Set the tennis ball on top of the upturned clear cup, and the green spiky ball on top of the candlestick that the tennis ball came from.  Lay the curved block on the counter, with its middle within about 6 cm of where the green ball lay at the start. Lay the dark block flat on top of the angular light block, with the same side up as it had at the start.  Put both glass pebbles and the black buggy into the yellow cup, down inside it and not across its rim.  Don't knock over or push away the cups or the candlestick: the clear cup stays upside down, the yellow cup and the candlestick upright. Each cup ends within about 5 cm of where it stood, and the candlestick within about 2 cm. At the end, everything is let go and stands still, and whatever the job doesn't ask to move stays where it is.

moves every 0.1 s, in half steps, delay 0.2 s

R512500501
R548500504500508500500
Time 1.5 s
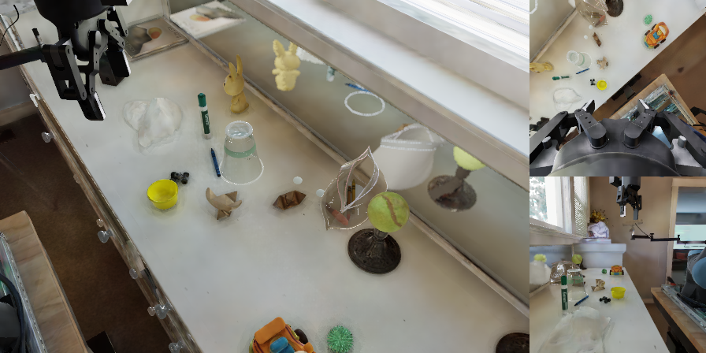C547 R453577361503600499490499401085

R601502508500516502500
R655512509500524502500
R695528506502528502500
R725552499502532502500
R740576492502534504500
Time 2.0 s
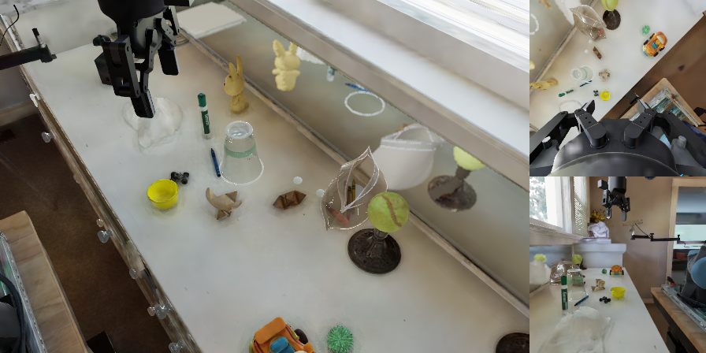C547 R473578362503600499480499402085

R743600484500534504500
R731620475500534504500
R706630471500532502500
R672626468500528502500
R628606471500522502500
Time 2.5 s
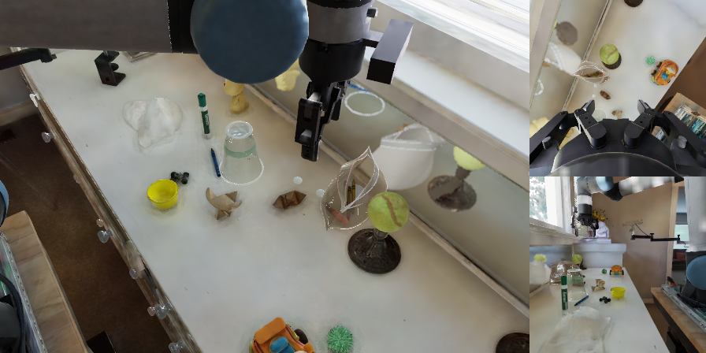C547 R526597360501600499455500410085

R579572479500514502500
R533536489500506502500
R506512496
R500504498
R500506498
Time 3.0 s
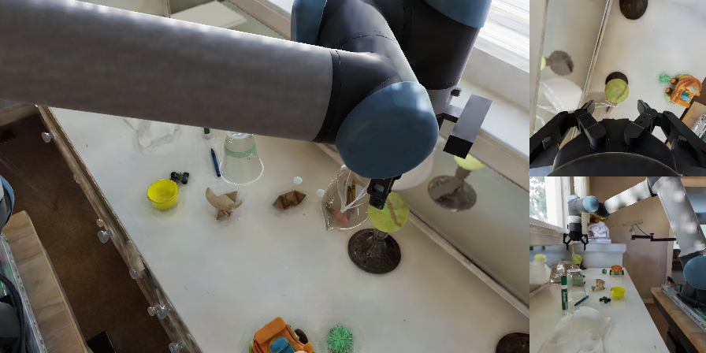C547 R548614356500600499445500417085

R500504498
R498506498
R498504498
R498504500
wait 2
R506508496
R511516489
R515522487
R515522489
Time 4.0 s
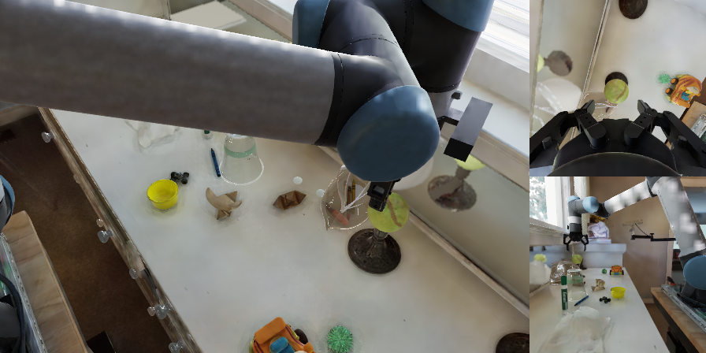C547 R549616355500600499444499417085

R510526495
R506528498
R502530500
R500530500
R500530500
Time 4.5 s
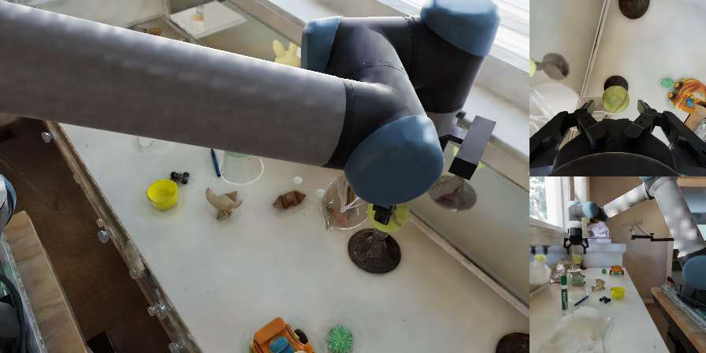C547 R551621353500600499444499417085

R500530500
R500526500
R500522500
R500516500
R500512500
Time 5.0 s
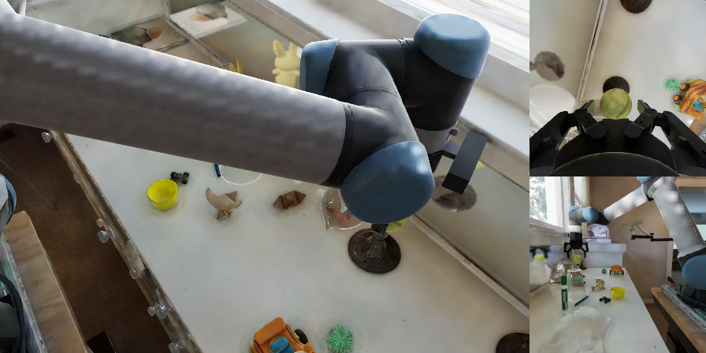C547 R551627353500600499444499417085

R498508500
R500506500
R500504500
hold
R500500500500500500460
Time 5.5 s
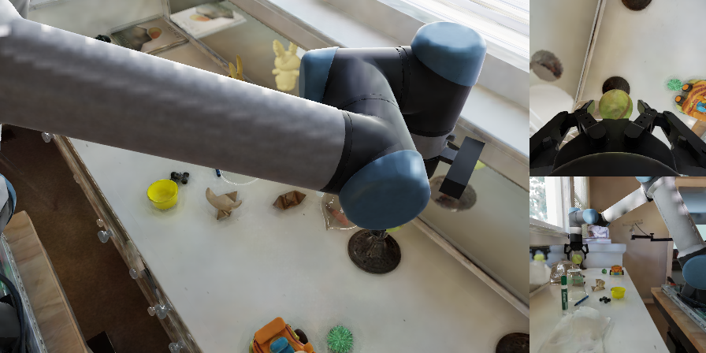C547 R551630353500600499444499417085

R500502500500500500460
R500502500500500500460
R500500500500500500460
R500500500500500500460
R500500500500500500460
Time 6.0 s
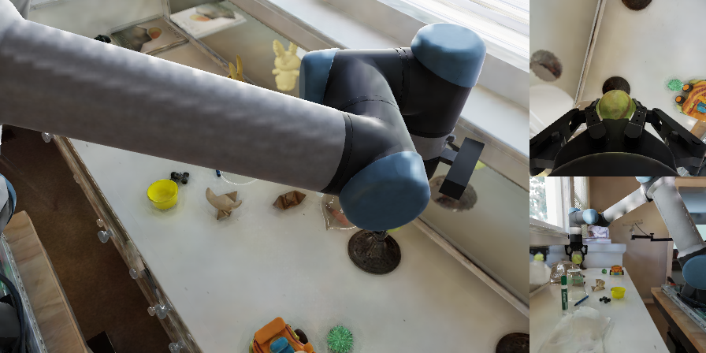C547 R551630353500600499444499417061

R500500500500500500460
hold
R500496500
R500492500
R500482500
R500474500
R502466500
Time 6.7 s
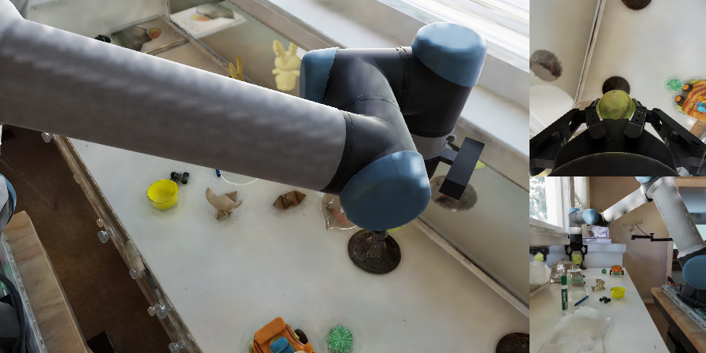C547 R551629353499600499444499417061

R502462500
R502460500
R502460500
R502460500
R502460500
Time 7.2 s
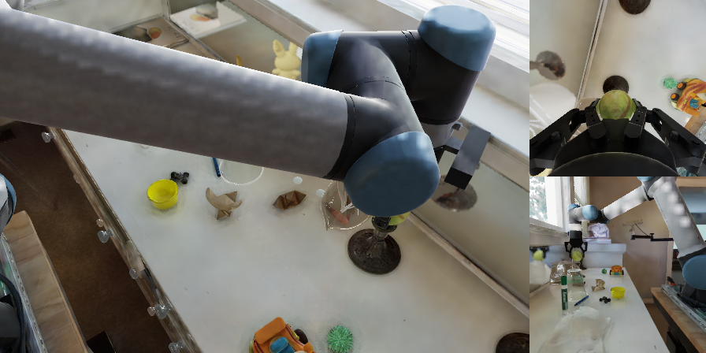C547 R551624353499600499444499417061

R502460500
R502460500
R502468500
R502478500
R502488500
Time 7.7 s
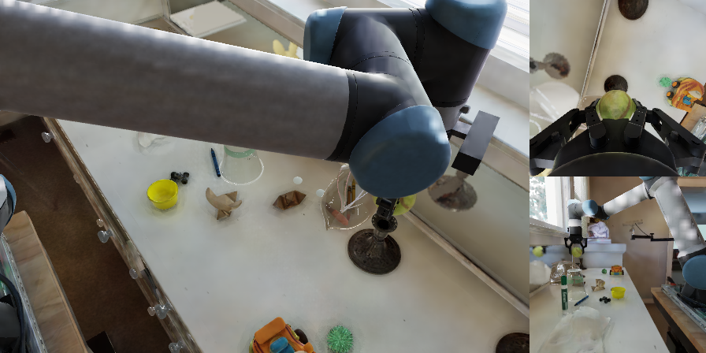C547 R551618353499600499444499417061

R502488500
R502488500
R502492500
R500496500
hold
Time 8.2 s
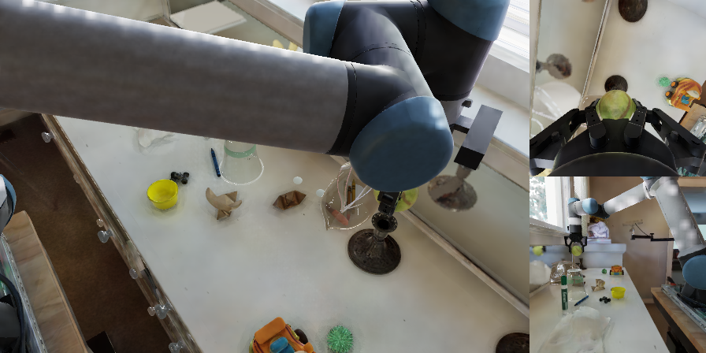C547 R551616353499600499444499417061

hold
hold
hold
R474498530500488500490
R405490608500460500490
R307486693500424500490
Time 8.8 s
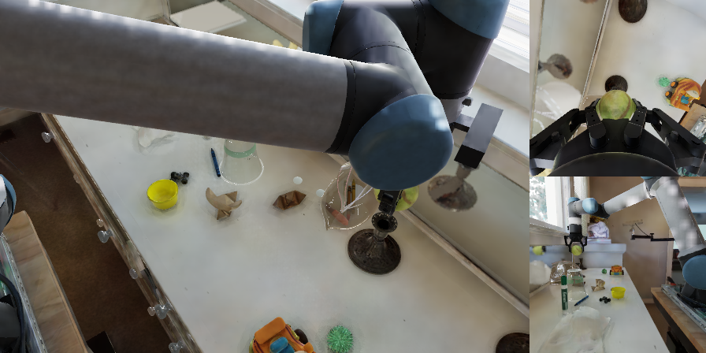C547 R551616354499600499445499417061

R344490651500440500490
R300496651500428500490
R263504644500418500490
R288506624500428500490
R326510579500442500490
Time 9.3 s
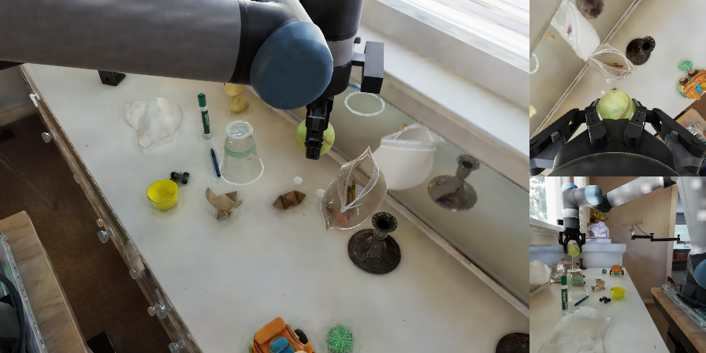C547 R515614385500600499489499401061

R379510544500460500490
R399508537500468500490
R475502510500492500490
R496504502
R498504502
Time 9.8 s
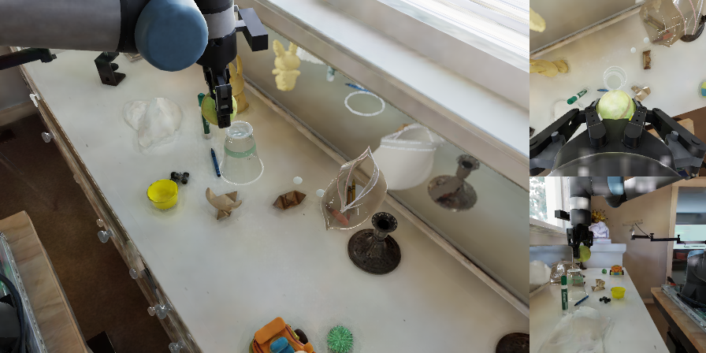C547 R482615401500600500528500404061

R498504502
R498502502
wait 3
R506506503
R515508507
R521508510
R523506510
R525506510
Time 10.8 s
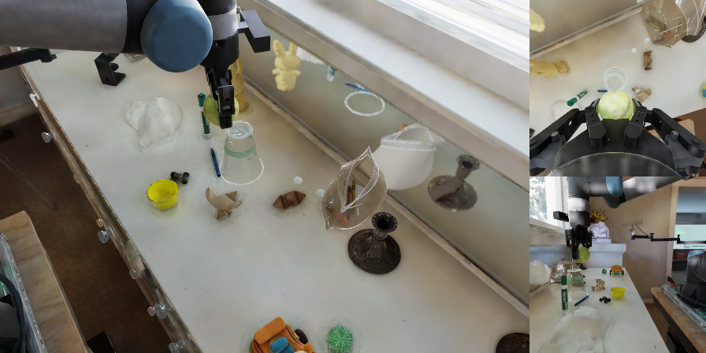C547 R483616402500600499528500404061

R525508510
R525510508
R523510508
R518514504
R516518505
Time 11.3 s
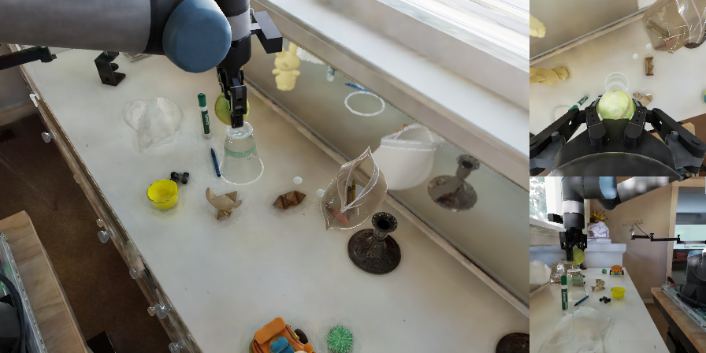C547 R487618404500600499528500404061

R510520501
R506520500
R502516498
R502514498
R502510498
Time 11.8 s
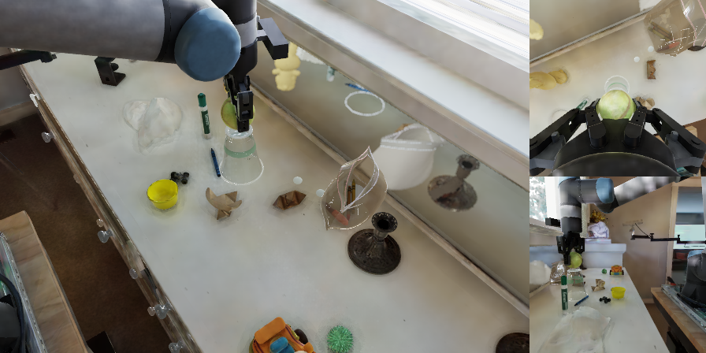C547 R490621405500600500528500404061

R502508498
R502506496500500500525
R500504496500500500525
R500504496500500500525
R502502498500502500519
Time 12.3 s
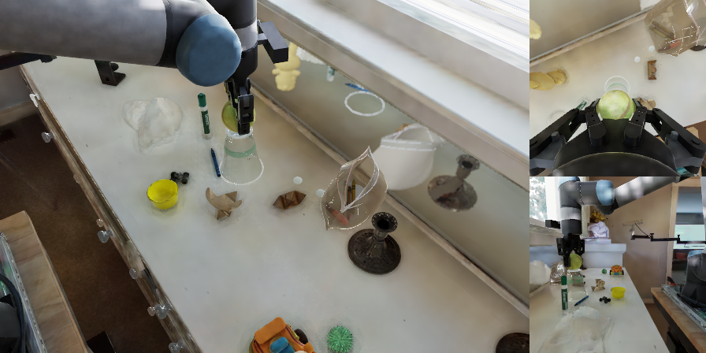C547 R490623405500600500528500404063

R502496498500502500506
R500492498
R500482498
R502472500
R502466500
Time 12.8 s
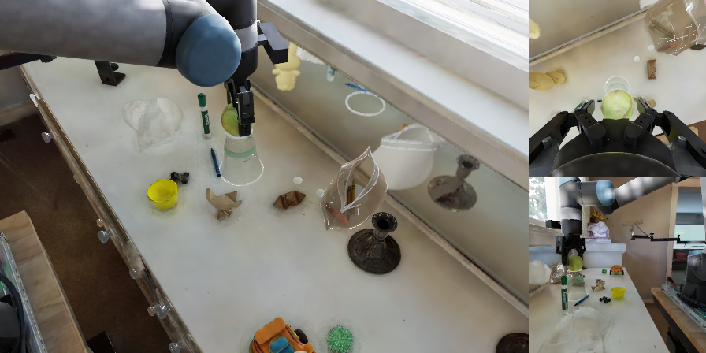C547 R490623405500600499528500404085

R502464500
R502464500
R502464500
R502464500
R502464500
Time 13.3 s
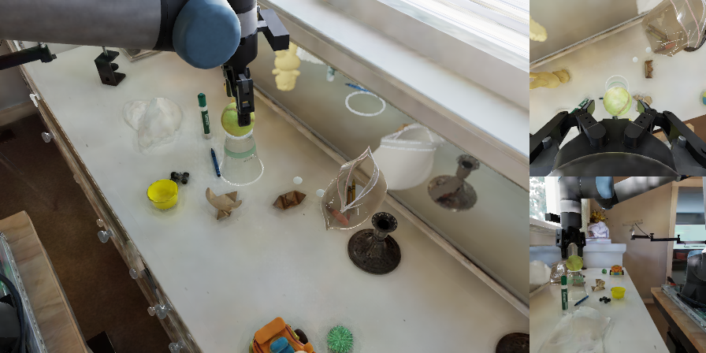C547 R490617405500600499528499404085

R502462500
R502464500
R500464500
R502464500
R500462498
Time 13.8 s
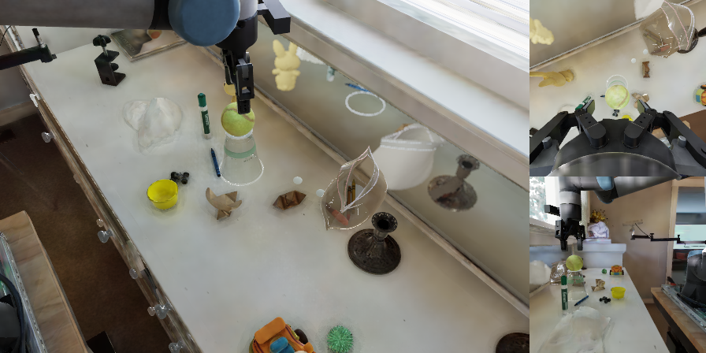C547 R490610405500600499528499404085

R502464500
R500474500
R502486500
R500494498
R500494500
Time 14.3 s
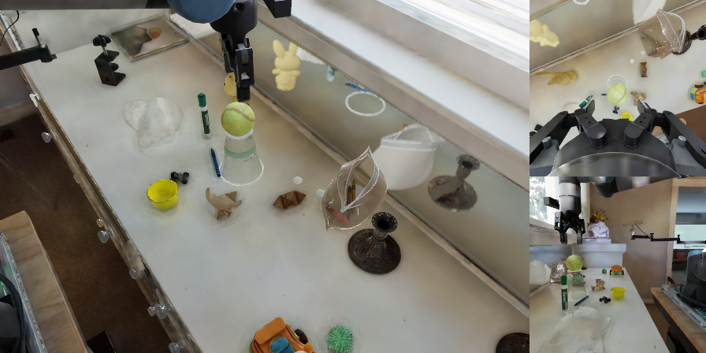C547 R490604405500600499528499404085

R500494500
hold
hold
hold
hold
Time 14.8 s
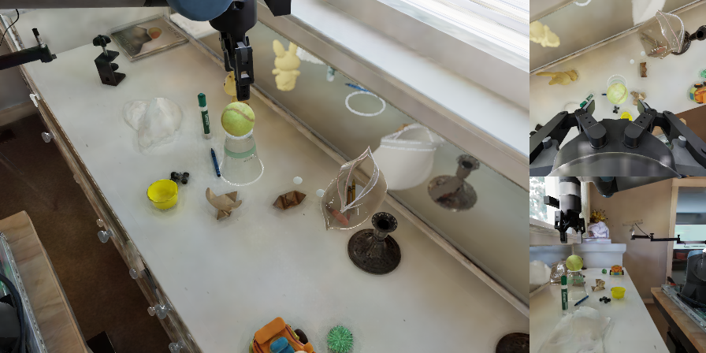C547 R490603405500600500528500404085

R513506487
R544522454
R586546405
R618572354
R630592307
R627602269
R609606242
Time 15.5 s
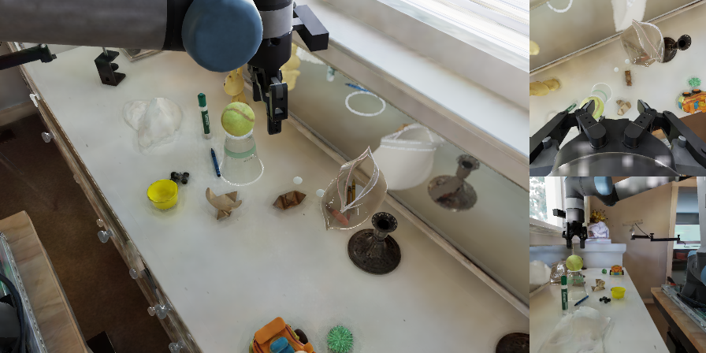C547 R506611386501600500528500404085

R580606236
R549600247
R524586279
R506568327
R497546390
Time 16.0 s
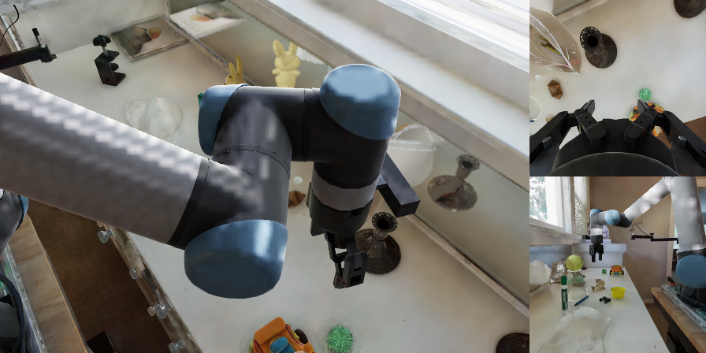C547 R526633329501600499528499404085

R496526452
R497512488
R498508502
R498508502
R498508502
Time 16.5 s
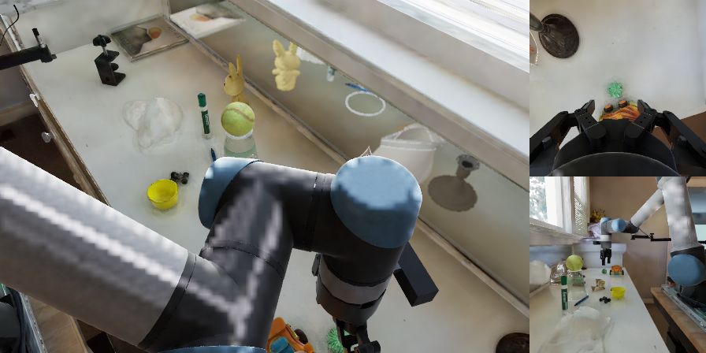C547 R527639310501600499528499404085

R498508502
R498506500
hold
hold
hold
hold
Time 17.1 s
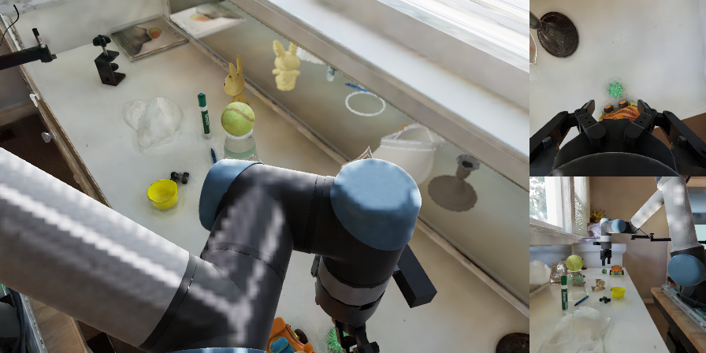C547 R526640311500600500528500404085

R508506503500500500477
R517510507500500500477
R521516508500500500478
R521516506500500500493
R516520505
R512522503
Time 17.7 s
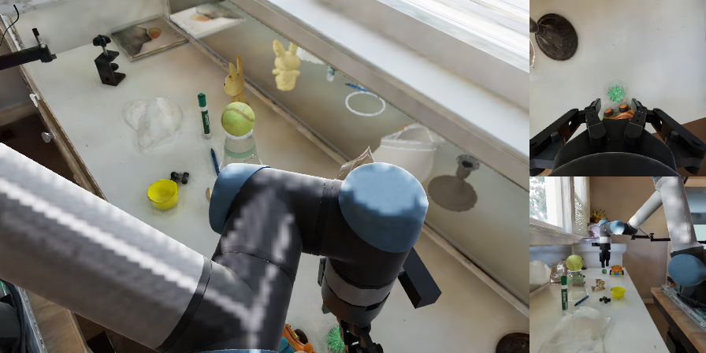C547 R529642311500600500528500404062

R508514503
R504514502
R502514502
R500516502
R500514502
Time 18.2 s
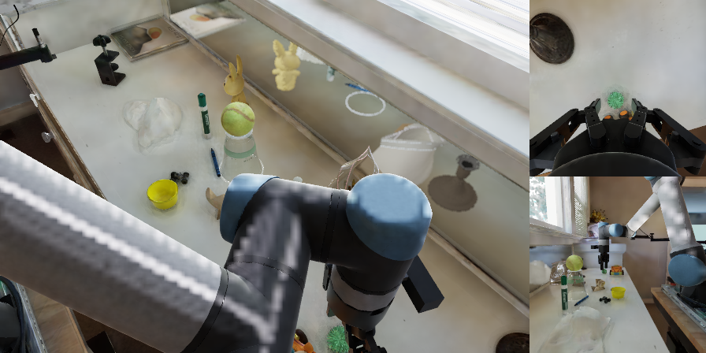C547 R531647312500600500528500404062

R500516502
R502512502
R500508502
R500506502
R500506502
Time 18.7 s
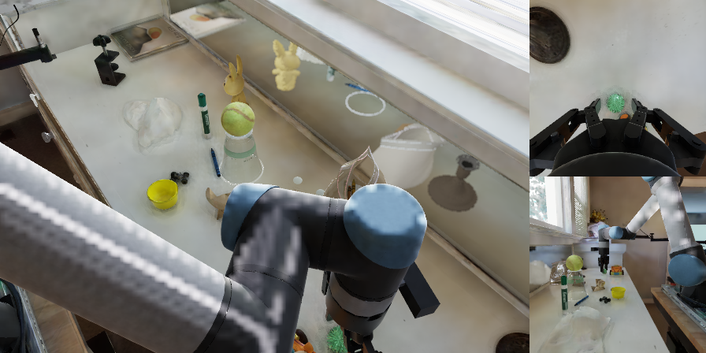C547 R531650312500600500528500404062

R502504502
hold
hold
R500500502500500500460
R500500502500500500460
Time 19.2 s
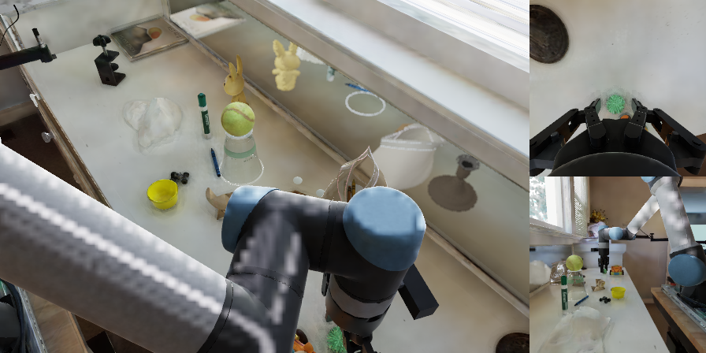C547 R531651312500600500528500404062

R500500500500500500460
R500500500500500500460
R500500500500500500469
R500500500500500500473
R500500500500500500473
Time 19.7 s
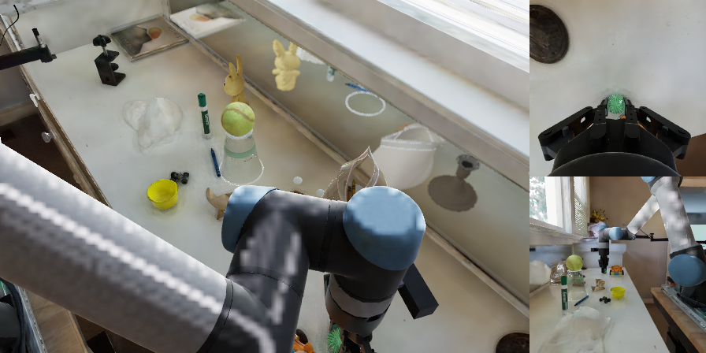C547 R531651312500600500528500404028

R500500500500500500473
R500496500
R500492500
R500484500
R502476500
R502470500
R502468500
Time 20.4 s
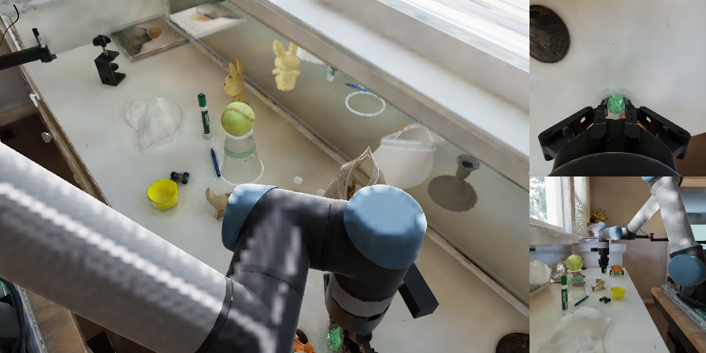C547 R530650312499600500528500404028

R502476500
R502486500
R502492500
R502492500
R502492500
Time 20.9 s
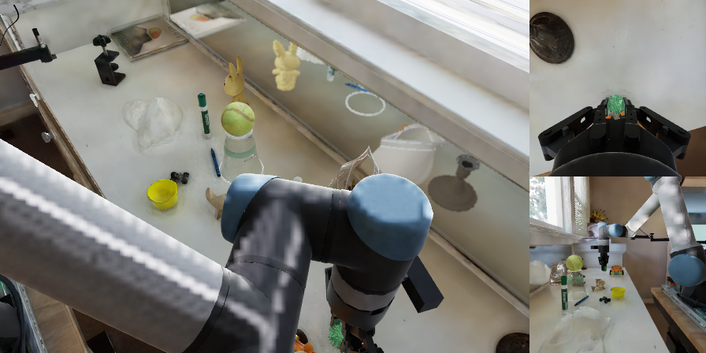C547 R530646312499600500528500404028

R502492500
R500494500
hold
hold
hold
hold
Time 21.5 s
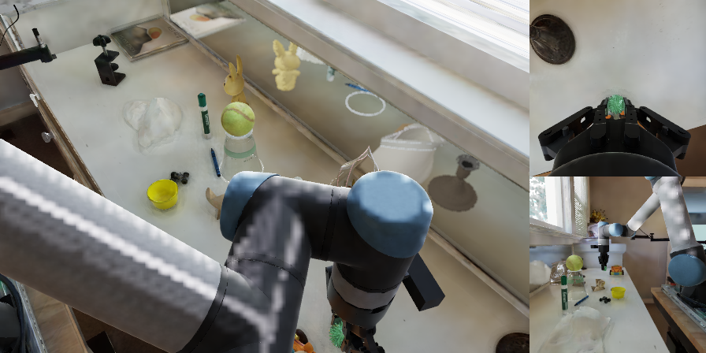C547 R531645312500600500528500404028

R502498502
R509492509500506500490
R518484521500514500490
R525474534500524500490
R530468546500530500490
R535460555500534500490
R537456563500538502490
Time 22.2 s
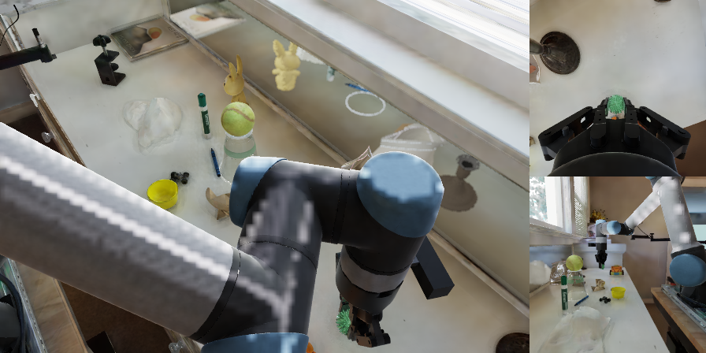C547 R534641316500600500518500402028

R538452569500542502490
R536450575500544502490
R533446578500544500490
R529444580500544500490
R523446580500544500490
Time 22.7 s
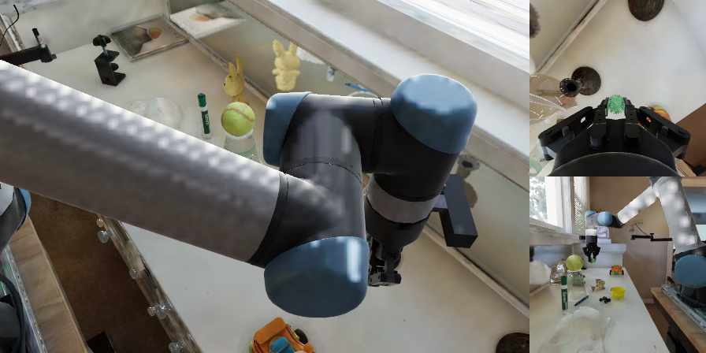C547 R542629332500600500486500401028

R521450579500542502490
R514454571500538502490
R511462563500532502490
R506468554500526500490
R505478540500520500490
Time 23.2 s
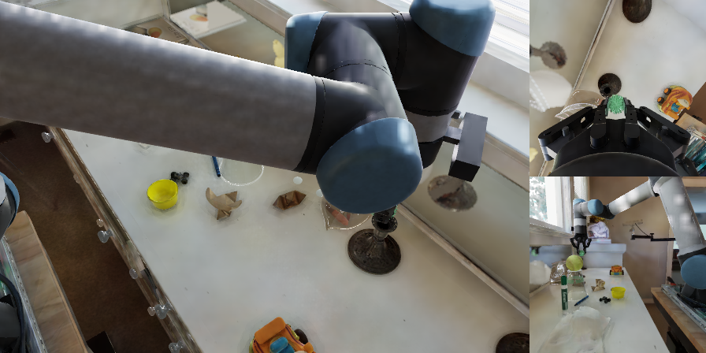C547 R546616349500600500455500411027

R502490524500514502490
R503500510500506502490
R502506502
R502506500
R500506500
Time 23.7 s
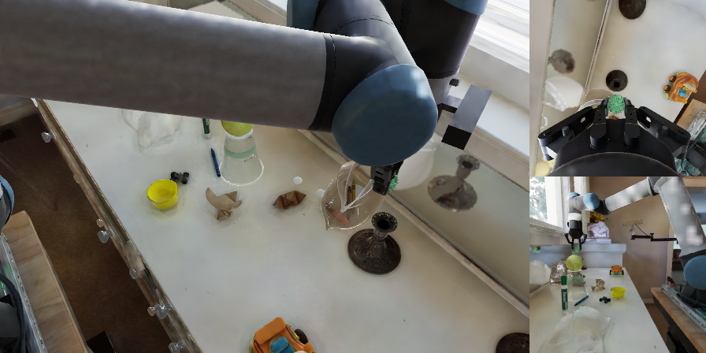C547 R547611356500600500444500417027

R500506500
R500504500
R500504500
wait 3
R504512498
R508522495
R509528493
R507528491
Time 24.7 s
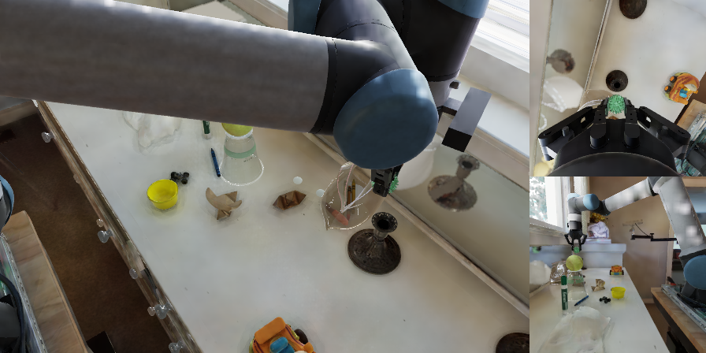C547 R547613356500600500445500417027

R507528491
R509528489
R509528489
R509528489
R509530489
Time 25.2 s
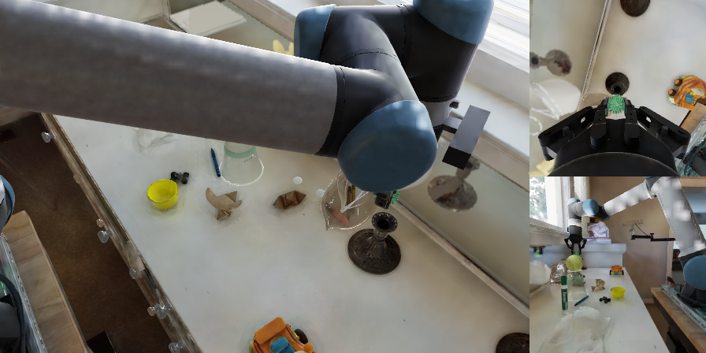C547 R549619355500600500445500417027

R509530489
R505530492
R503528494
R501520494
R501516494
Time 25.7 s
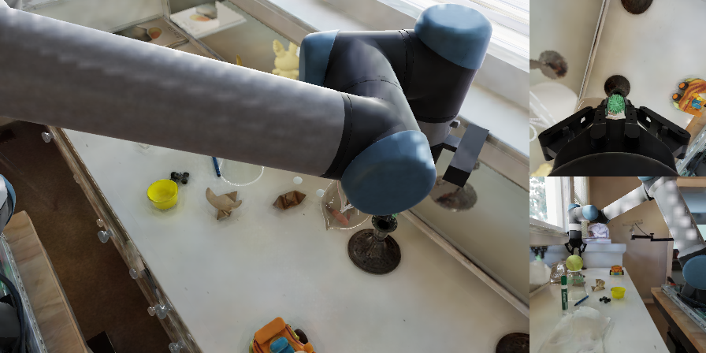C547 R551625354500600500445500417027

R501516494
R501516494
R501512494
R500508496
R500506496
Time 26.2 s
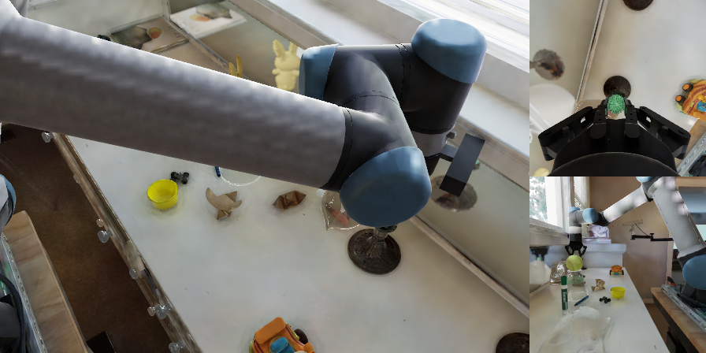C547 R551629354500600500445500417027

R500504496500500500531
R502502496500500500531
R502502496500500500531
R502502496500502500523
R502496496500502500510
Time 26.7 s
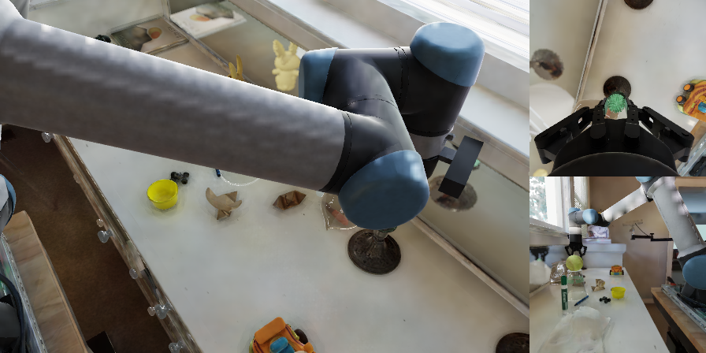C547 R551630354500600500445500416042

R500492496
R500484498
R500476498
R502468498
R502464498
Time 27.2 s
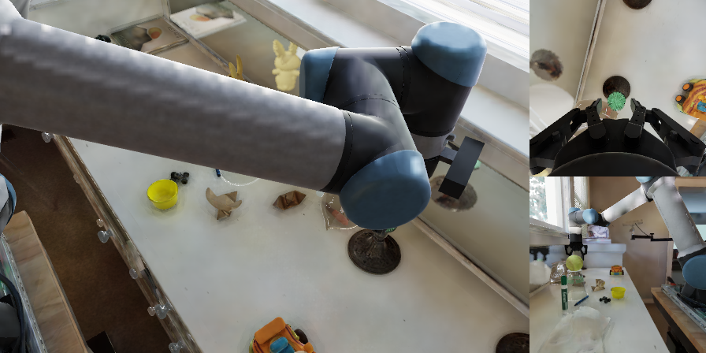C547 R551629354499600500444500417058

R502462498
R502462498
R502472498
R502482498
R502488498
